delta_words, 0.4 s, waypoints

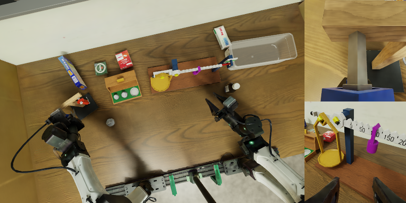R 249 741 80, -63 23 74, 76 0 65, 37. L -386 804 -3, -41 71 58, 81 0 58, 14. Camera 935, -1 100 9, 100 1 0

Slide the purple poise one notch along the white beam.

R right 0 tipaway 0 close 1 L left 3 down 1 away 4 tipaway 0 close 14
